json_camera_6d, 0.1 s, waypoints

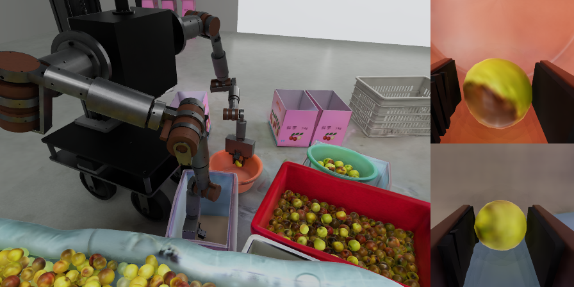R -93 382 995, -8 88 47, -8 46 -88, 33. L 125 98 1394, 0 83 56, -90 -24 35, 43. Base. Camera 952, 0 -83 -56
{"right": {"position": [-0.093, 0.382, 0.995], "rotation": [0.993, 0.110, -0.035, -0.082, 0.460, -0.884], "gripper": 0.033}, "left": {"position": [0.125, 0.098, 1.394], "rotation": [-0.426, 0.508, -0.749, -0.905, -0.239, 0.352], "gripper": 0.043}, "base": [0.000, 0.000, 0.000]}

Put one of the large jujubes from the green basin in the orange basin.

{"right": {"position": [-0.093, 0.389, 1.000], "rotation": [0.993, 0.112, -0.034, -0.082, 0.460, -0.884], "gripper": 0.028}, "left": {"position": [0.125, 0.106, 1.399], "rotation": [-0.426, 0.508, -0.749, -0.905, -0.239, 0.353], "gripper": 0.037}, "base": [-0.001, 0.000, 0.001]}
